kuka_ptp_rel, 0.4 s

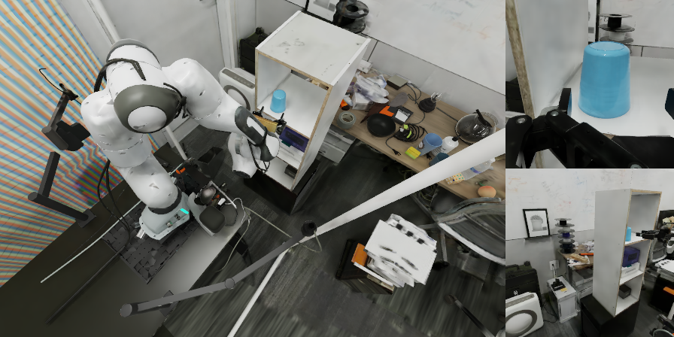R joints -7 6 -20 -152 132 107 17, 554 -96 62, 95 31 -6, 31 -95 -2, 88. Camera -24 -474 849, 35 30 -89, 65 -76 0

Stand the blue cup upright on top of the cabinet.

PTP_REL {A1 2.10, A2 6.08, A3 3.50, A4 7.64, A5 6.08, A6 0.97, A7 0.11}
